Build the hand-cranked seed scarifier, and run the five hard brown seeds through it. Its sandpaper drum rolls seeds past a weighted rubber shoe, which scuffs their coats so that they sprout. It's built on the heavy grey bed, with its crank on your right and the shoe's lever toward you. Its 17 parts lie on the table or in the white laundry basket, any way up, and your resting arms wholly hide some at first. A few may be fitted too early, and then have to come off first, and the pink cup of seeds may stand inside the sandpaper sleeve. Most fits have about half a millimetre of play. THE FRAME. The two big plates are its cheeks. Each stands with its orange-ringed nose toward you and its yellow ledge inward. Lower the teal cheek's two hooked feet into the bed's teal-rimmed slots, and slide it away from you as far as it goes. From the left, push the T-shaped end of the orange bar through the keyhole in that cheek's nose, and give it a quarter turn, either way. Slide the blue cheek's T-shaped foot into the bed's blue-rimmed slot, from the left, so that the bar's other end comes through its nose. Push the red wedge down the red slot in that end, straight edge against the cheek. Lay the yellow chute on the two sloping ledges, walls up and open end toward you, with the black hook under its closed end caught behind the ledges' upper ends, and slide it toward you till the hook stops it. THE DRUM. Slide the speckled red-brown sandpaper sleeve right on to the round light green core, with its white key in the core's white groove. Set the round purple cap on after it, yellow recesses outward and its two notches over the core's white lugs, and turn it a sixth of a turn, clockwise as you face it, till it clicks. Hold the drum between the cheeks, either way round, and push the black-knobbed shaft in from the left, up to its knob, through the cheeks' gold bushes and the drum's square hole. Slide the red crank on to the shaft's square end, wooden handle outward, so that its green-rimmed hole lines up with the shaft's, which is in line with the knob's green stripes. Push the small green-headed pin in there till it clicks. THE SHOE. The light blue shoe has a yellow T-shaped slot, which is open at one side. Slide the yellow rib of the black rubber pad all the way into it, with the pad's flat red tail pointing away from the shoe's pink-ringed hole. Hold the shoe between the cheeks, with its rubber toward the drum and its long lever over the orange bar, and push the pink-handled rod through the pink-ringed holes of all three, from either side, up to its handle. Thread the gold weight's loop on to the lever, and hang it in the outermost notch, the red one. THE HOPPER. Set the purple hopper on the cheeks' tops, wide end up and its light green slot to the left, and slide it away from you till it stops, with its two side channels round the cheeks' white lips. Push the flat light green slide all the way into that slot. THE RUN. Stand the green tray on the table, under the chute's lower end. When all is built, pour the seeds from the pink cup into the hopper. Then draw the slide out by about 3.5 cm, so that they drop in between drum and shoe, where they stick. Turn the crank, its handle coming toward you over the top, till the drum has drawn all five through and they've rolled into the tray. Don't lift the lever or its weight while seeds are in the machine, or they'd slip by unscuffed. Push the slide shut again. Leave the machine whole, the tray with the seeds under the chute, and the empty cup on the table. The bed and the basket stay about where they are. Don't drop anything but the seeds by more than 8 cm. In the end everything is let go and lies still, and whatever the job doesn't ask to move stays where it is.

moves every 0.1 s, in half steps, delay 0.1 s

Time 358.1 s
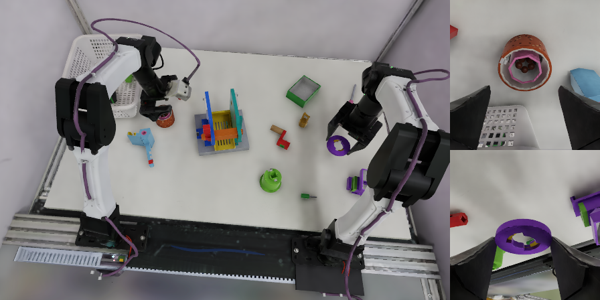C562 R590681352499600499575500434067 L446690387527596499495500400084

L499494499
hold
hold
L500504497
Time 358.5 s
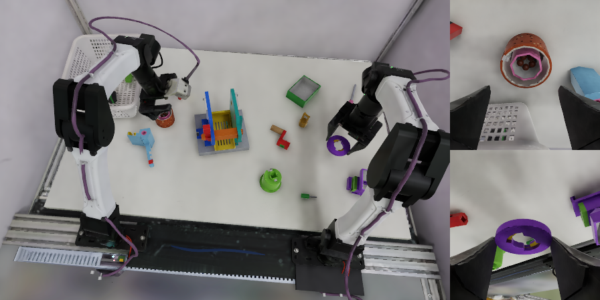C562 R590681352499600499575500434067 L446688387527596500495501400084

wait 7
L501516499
L506528500
L508540500
L510546507
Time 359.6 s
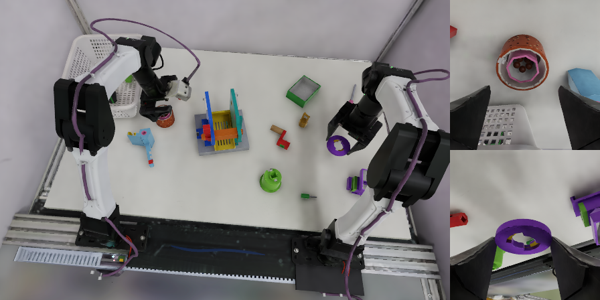C562 R590681352499600499575500434067 L446691386527596498495499400084

L510550510
L510552513
L510552513
L511552514
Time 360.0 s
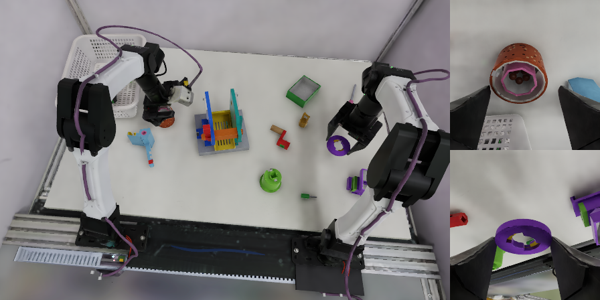C562 R590681352499600499575500434067 L448696385527596499495500400084

L510548513
L510544513
L506534511
L503526511
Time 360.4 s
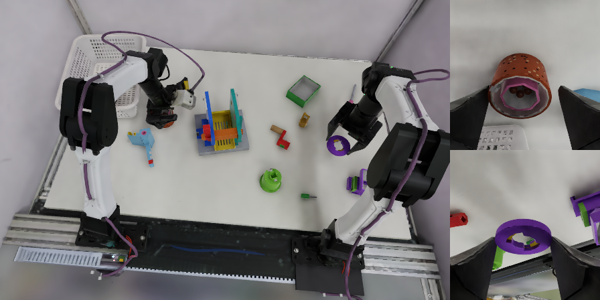C562 R590681352499600499575500434067 L449700386527596499495501400084

L500522508
L499520507
L499520504
L499522504
L500518503
